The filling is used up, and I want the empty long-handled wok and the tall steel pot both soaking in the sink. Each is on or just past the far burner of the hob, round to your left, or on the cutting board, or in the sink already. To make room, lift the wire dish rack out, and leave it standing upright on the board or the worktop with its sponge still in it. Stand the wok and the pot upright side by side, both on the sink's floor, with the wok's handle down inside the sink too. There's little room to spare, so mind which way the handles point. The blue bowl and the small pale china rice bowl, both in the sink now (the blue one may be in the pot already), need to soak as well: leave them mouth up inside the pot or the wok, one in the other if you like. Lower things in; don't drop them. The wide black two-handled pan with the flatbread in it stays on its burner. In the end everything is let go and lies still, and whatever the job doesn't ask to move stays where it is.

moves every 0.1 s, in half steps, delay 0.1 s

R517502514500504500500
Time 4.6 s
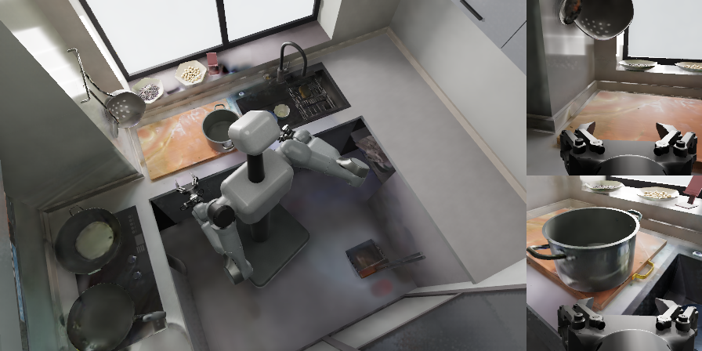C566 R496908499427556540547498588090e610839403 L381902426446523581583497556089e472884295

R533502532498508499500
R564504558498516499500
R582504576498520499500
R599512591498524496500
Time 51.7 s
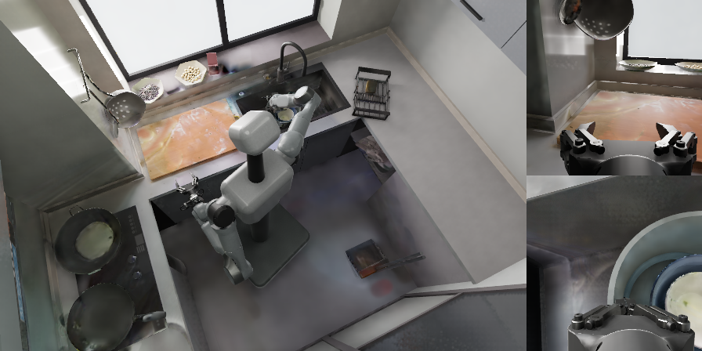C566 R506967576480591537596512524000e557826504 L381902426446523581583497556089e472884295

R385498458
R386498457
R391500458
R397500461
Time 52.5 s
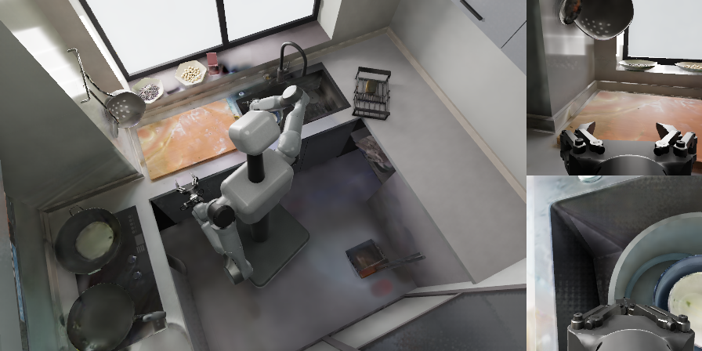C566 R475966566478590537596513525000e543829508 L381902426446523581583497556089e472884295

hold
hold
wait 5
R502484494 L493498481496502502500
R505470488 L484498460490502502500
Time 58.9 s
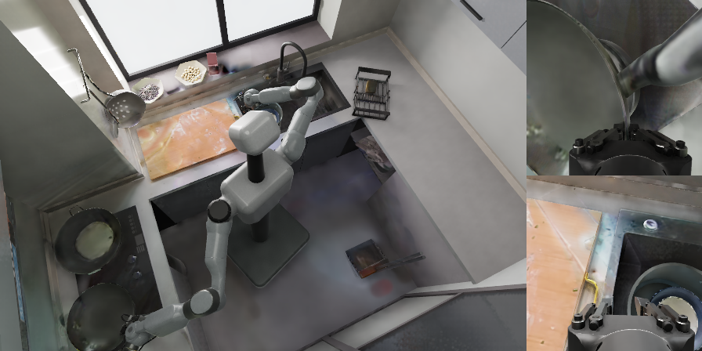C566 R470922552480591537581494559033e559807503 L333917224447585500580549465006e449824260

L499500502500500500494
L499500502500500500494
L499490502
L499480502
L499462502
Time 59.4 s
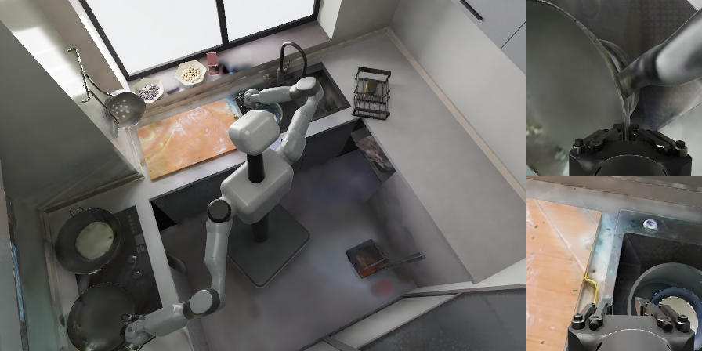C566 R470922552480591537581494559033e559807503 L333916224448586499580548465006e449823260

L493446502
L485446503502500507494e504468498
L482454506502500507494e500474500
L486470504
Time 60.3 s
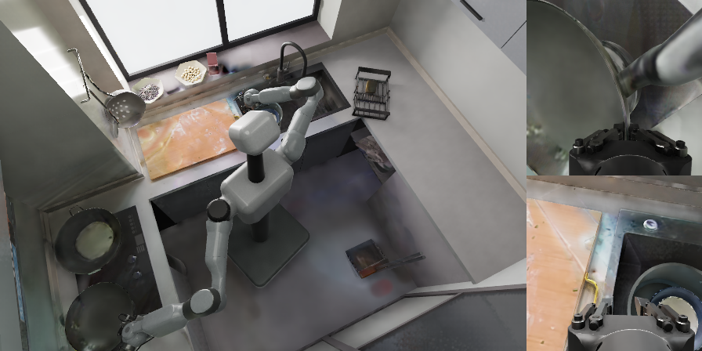C566 R470922552480591537581494559033e559807503 L335909224449586499581547464006e451817260

L489488501
L494492500
L497496500
hold
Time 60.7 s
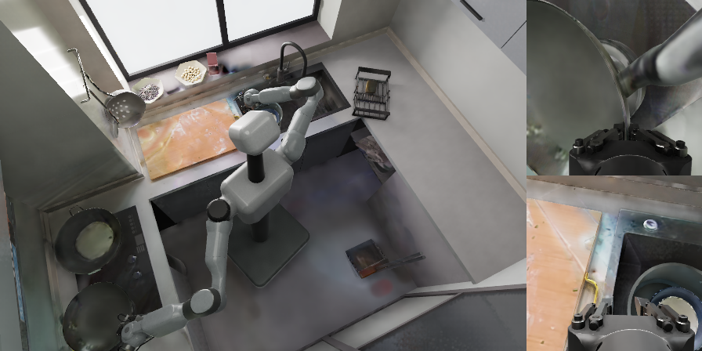C566 R470922552480591537581494559033e559807503 L333907224448585499580549465006e451817260

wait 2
L500486500
L500474500
L500452500
L500438503
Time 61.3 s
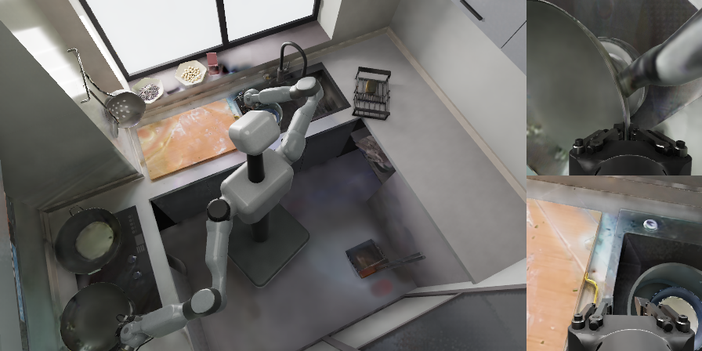C566 R470922552480591537581494559033e559807503 L333903224447585499580549465006e452816260

L499414504
L501400508498504499494e518486500
L502398525500508500494e523496501
L500402543500508503494
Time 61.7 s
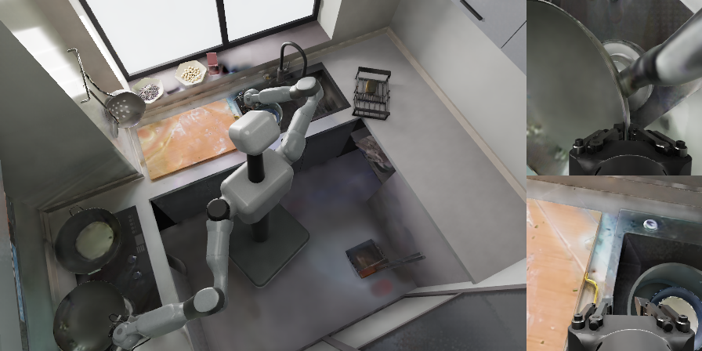C566 R470922552480591537581494559033e559807503 L334886225449586500580548464006e455811260

L502426568499514502494
L506450585500518500494e526514501
L513484610501522498494e530536499
L510498625502526501494
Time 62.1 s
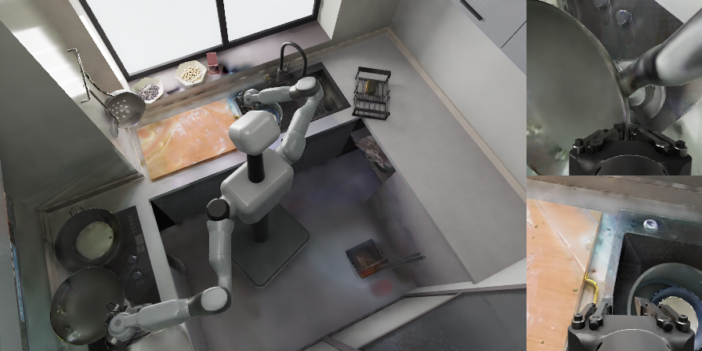C566 R470922552480591537581494559033e559807503 L335872239448586505576548457006e460810261

L513514638499528502494
L515524638499528502494
L517532639500528500494
L517532639500528497494e503526500
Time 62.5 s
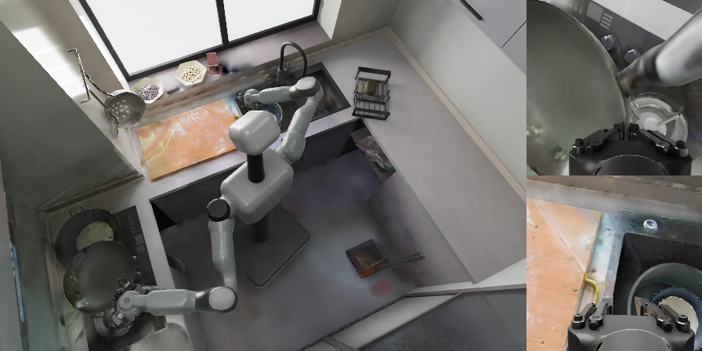C566 R470922552480591537581494559033e559807503 L337875265449585514566549443006e465814261

L518530638501528498494e497524500
L518530638500528500494
L517530639500528500494
L517530642500528500494
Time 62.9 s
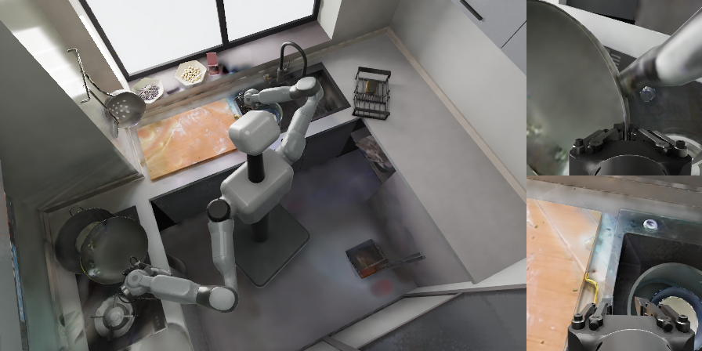C566 R470922552480591537581494559033e559807503 L341881295454585524553549431006e463818261

L520530642500528500494
L523530639500526500494
L525530639501524498494
L527528640501524498494
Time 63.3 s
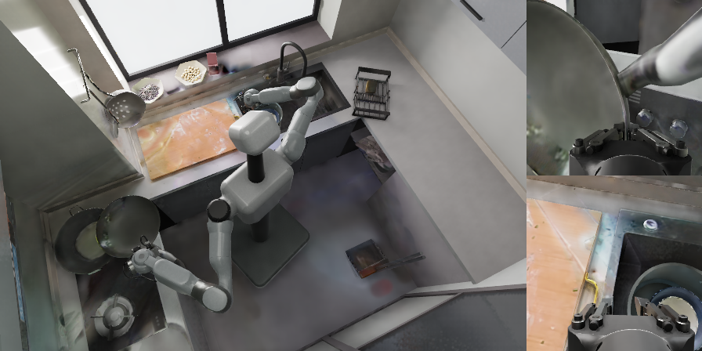C566 R470922552480591537581494559033e559807503 L344887322458585532541549423006e455820260

L528530638500524500494
L529528637500524500494
L535528636500522500494
L534528635500520500494
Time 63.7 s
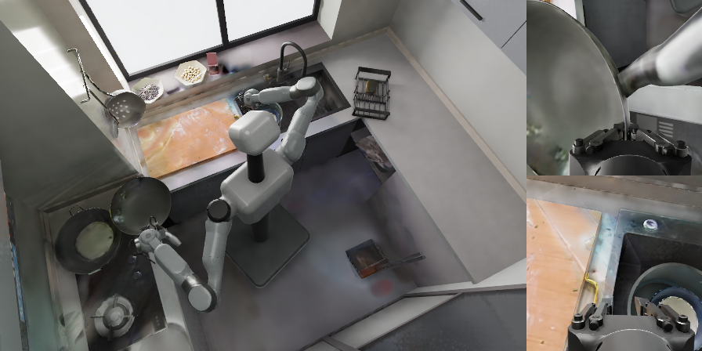C566 R470922552480591537581494559033e559807503 L349892349463585538529549418006e440820261

L536528635500520500494
L538528633500520500494
L540528630500518500494
L540526630500518500494
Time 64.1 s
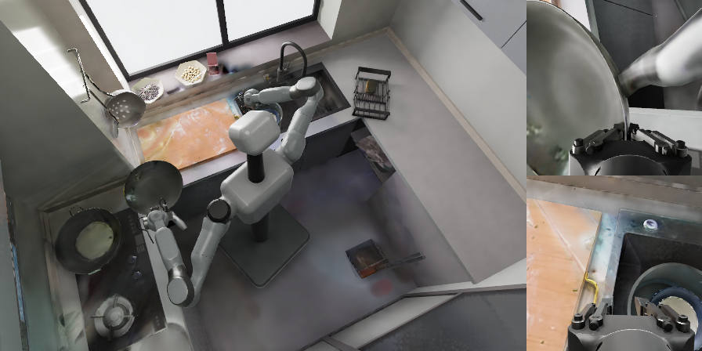C566 R470922552480591537581494559033e559807503 L354897373468585541520549415006e421821266

L540526630500516500494
L540526630502514501494
L543526627499514502494
L543528622497514500494
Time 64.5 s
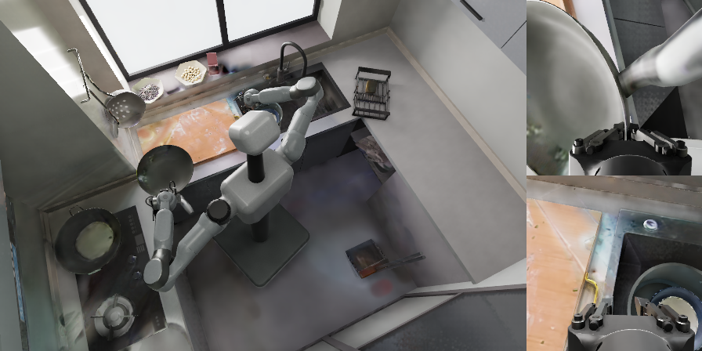C566 R470922552480591537581494559033e559807503 L362902400472585545512550414006e395820283

L543528622499512502494
L540528622500510503494
L541526623499510502494
L541526623499508502494e438494653
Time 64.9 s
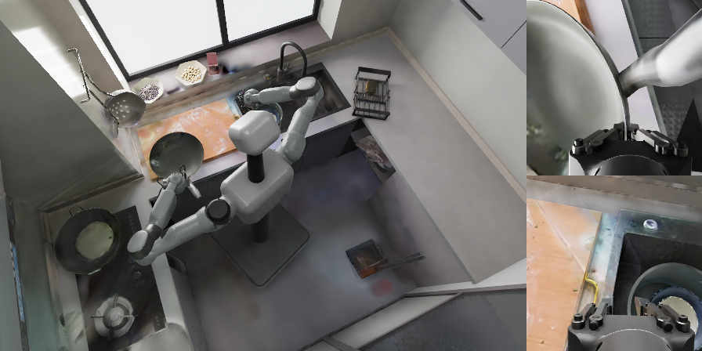C566 R470922552480591537581494559033e559807503 L373910429476586546506548413006e373820314

L534522625500508503494e456494655
L530520624500508506494
L532520625502508504494
L536520626502508504494
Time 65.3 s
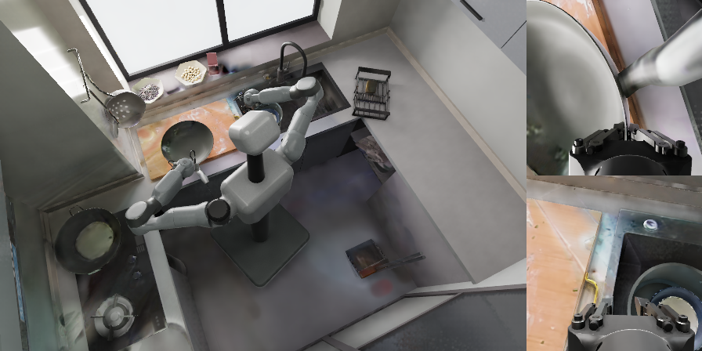C566 R470922552480591537581494559033e559807503 L381914451478586546502548412006e365821341

L533518627502506504494
L530518624502506504494
L523516610502506504494e523502610
L520514596e527494597
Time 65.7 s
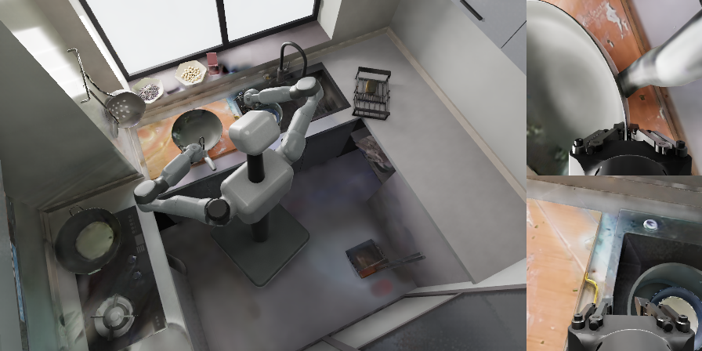C566 R470922552480591537581494559033e559807503 L391920478481586548498548413006e368826368

L508510576502504504494
L502508562502504504494
L498518536
L500526518
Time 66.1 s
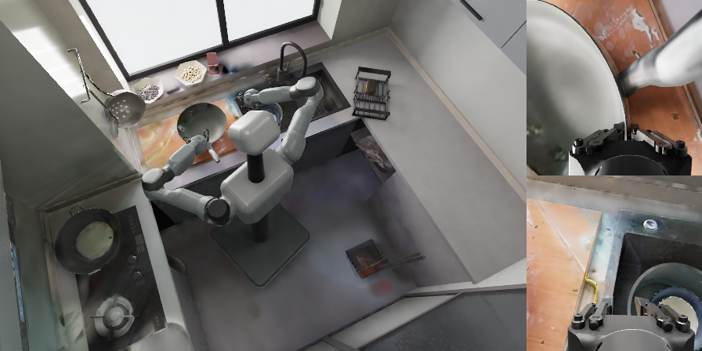C566 R470922552480591537581494559033e559807503 L394924489481586548496548413006e372827380

L495526509e507496517
L493522505e507488517
L490504505500502506494
L489500501
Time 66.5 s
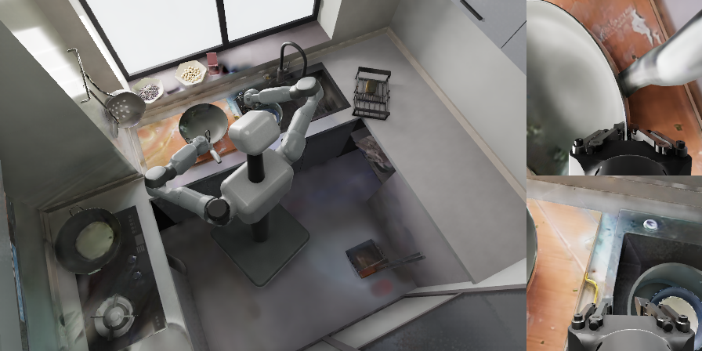C566 R470922552480591537581494559033e559807503 L395929491482585549496549413006e373828384

L491500498499502504514
L491498498499502504508
L493500496499502504506
L495508490
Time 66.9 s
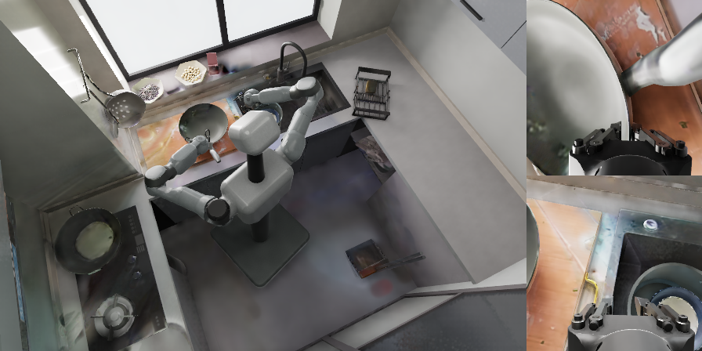C566 R470922552480591537581494559033e559807503 L394928492481584550496550414014e373827384

L497508492
L500506494
L501504496
hold
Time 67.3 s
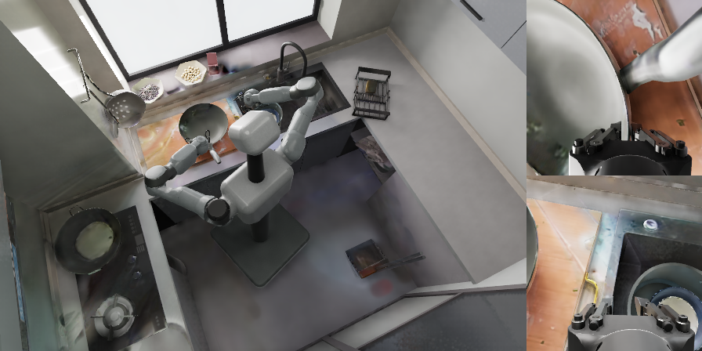C566 R470922552480591537581494559033e559807503 L393928491480585549495549413014e373827384

hold
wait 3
R498480499500498500500 L504480490500500500516
R497458497501496498500 L508462478500500500516
R478446473507480492500 L513434464501500498511
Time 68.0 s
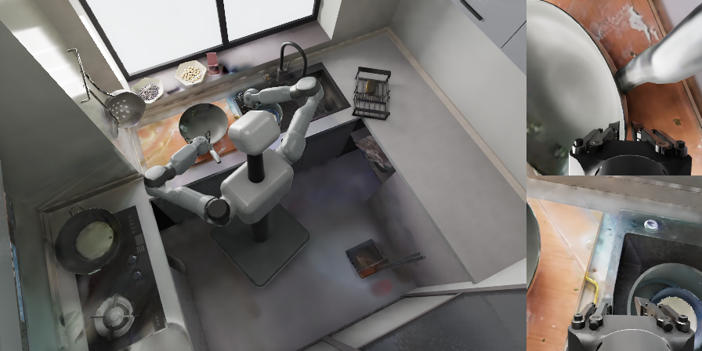C566 R471919552480591537580493560033e558806503 L394925488480585549494549413027e372824381

R458444448510464485500 L518418452
R439456421514448478500 L500426433e476442436
R429468411518438473500e421434511 L483446413e476448415
R428480403518436470500e397420509 L464460389
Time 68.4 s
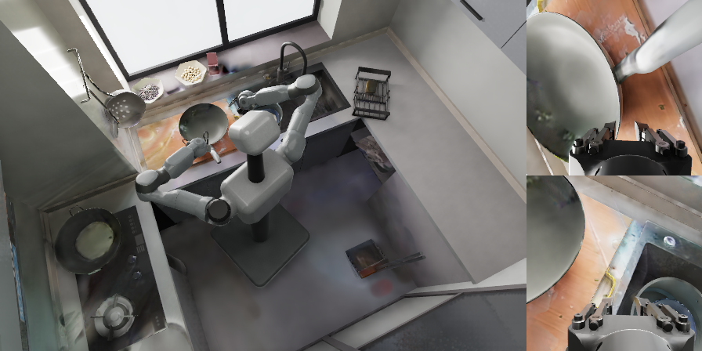C566 R463911541481590538559479578033e554801504 L394912477481585549495549413029e368816371

R432482407519436469500 L463458381
R431484406518436470500 L462458377
R431486403518436470500e370422479 L462458377
R428486403518436470500e345396453 L460458378
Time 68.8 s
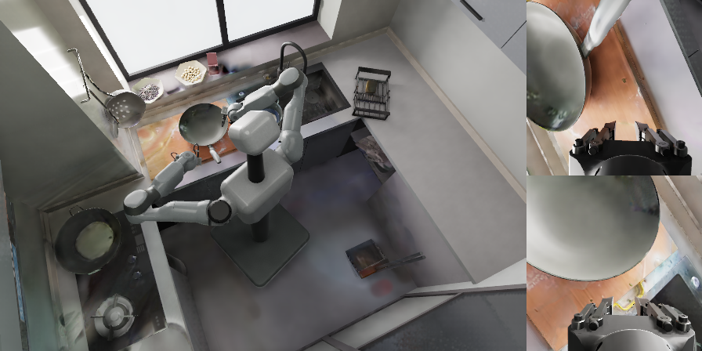C566 R450907523482590541514461591033e533788503 L384904452481585549495549413029e366809342

R431482408522434469500 L460456378
R432486414522434469500 L462460385
R434496411519436469500e343418391 L464462395
R444506433517448475500e367448400 L473470424
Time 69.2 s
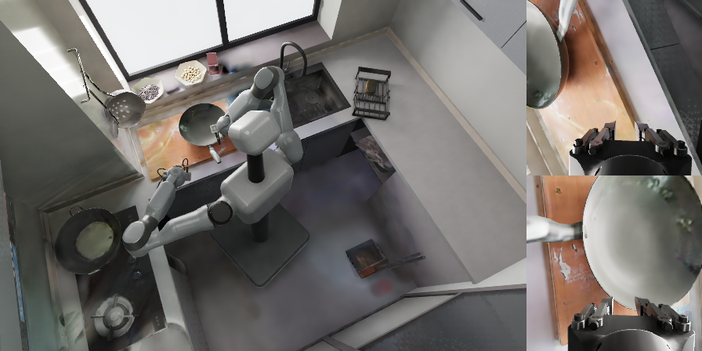C566 R435905505482588543464453581033e504771492 L376896428481585549494549413029e374809310

R450516451517456480500 L479478448
R470532479510476488500 L490488475
R485544493502490494500e444516473 L497496495
R496530502e466508481
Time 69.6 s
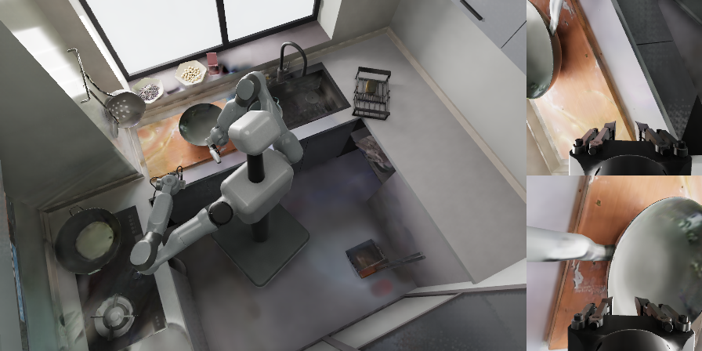C566 R426909497481587545441453565033e485767479 L372893418481585549495549413029e382814295

R502510504
hold
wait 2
R503514497
R504526493
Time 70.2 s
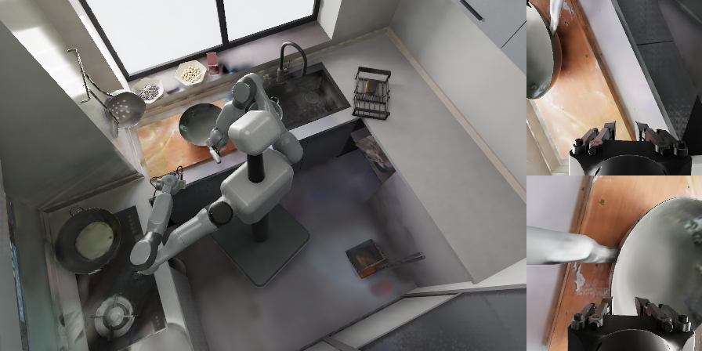C566 R426912498480587546440452564033e481769477 L372892418481585549495549413029e382814295

R505546494
R502558501500502500500
R498564517
R495566527
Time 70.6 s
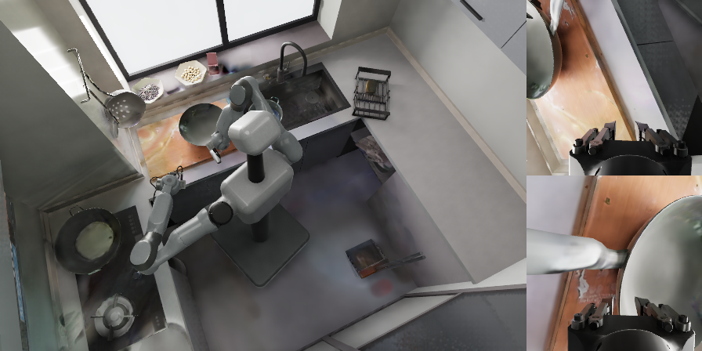C566 R426922498480587546440452564033e477776479 L372892418481585549495549413029e382814295

R493552526
R497540519
R498522509500500497466
R500508503501500498466
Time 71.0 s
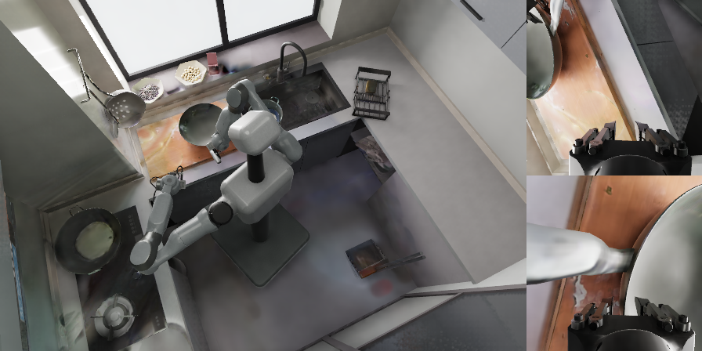C566 R424929503481587546440452565028e474782481 L372892418481585549495549413029e382814295

R500500500500500500478e506506508
R500498500500500500494e508504509
R500498500500500500494
R500498500500500500494
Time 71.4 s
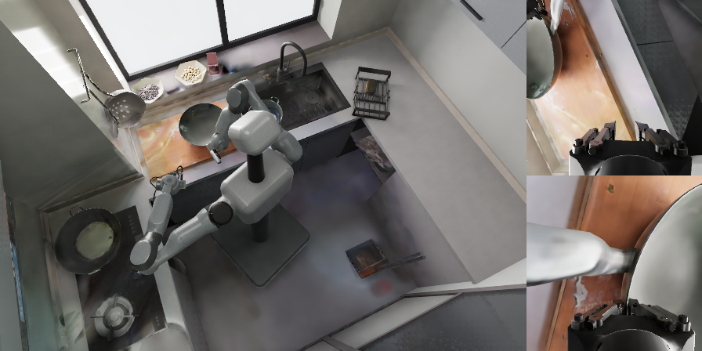C566 R425930503481587546440453565006e474783482 L372892418481585549495549413029e382814295

R500488500
R499478502
R496462505
R488446508
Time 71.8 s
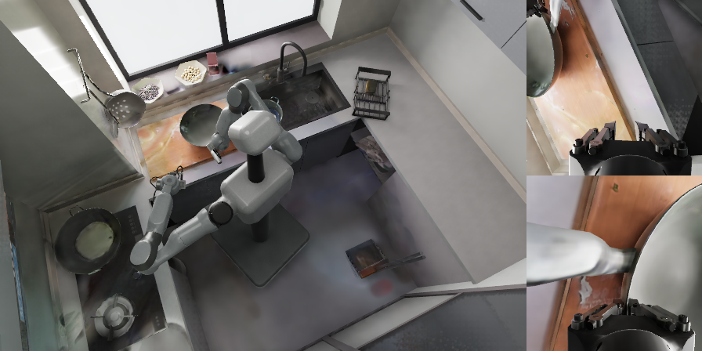C566 R427929501483588545439455565006e475782482 L372892418481585549495549413029e382814295

R482444511503500505494
R481452513503500505494
R485468511
R486480509
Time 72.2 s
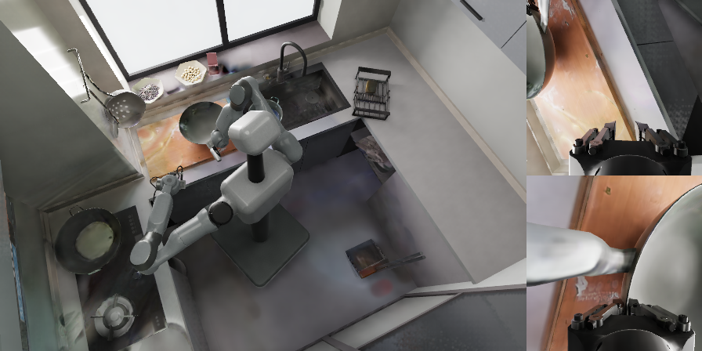C566 R427922502483588545440455566006e478776481 L372892418481585549495549413029e382814295

R485486508
R486486509
R484486510
R484486510
R488488508
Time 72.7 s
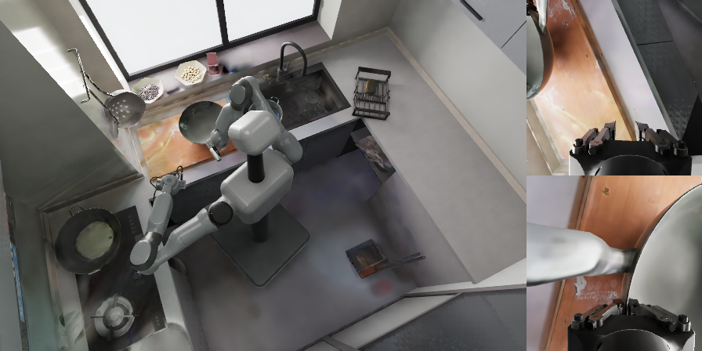C566 R426922501483588545440455566006e478776481 L372892418481585549495549413029e382814295

R492492506
R496496505
hold
hold
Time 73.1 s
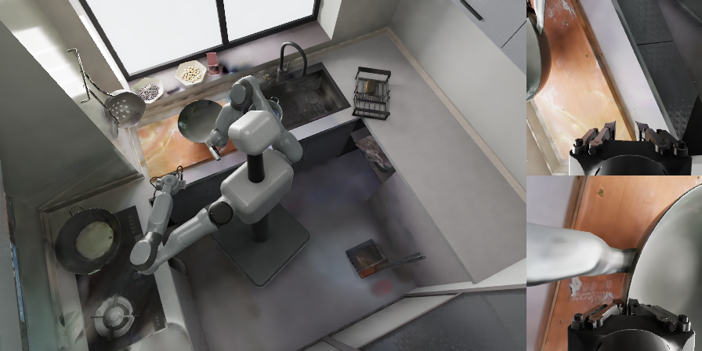C566 R425920502482587546440453565006e478775481 L372892418481585549495549413029e382814295

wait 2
R502490501
R504482501
R524482505500508500494
R543488508500514500494
